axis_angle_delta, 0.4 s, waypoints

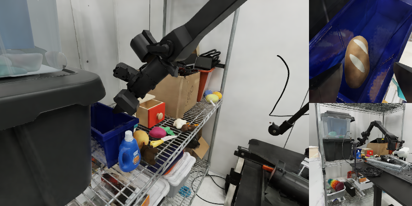R 613 59 173, 63 33 -70, 53 -84 8, 56. Camera 256 324 357, 59 -72 -37, -77 -64 2

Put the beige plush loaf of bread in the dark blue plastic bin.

position: -1.3 -1.6 1.6; rotation: -0.10 -0.47 -0.87 1.0; gripper: 5.6
